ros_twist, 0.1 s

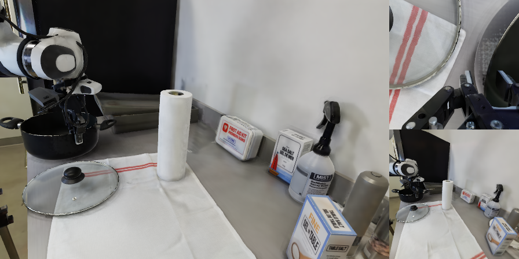R 416 265 79, 0 -1 -100, -25 97 -1, 36. Camera 337 -531 448, 54 75 -39, 83 -55 9

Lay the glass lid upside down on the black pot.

twist: {linear: {x: -0.003, y: -0.004, z: 0.178}, angular: {x: 0.00, y: 0.00, z: 0.00}}
gripper: {position: 0.037}
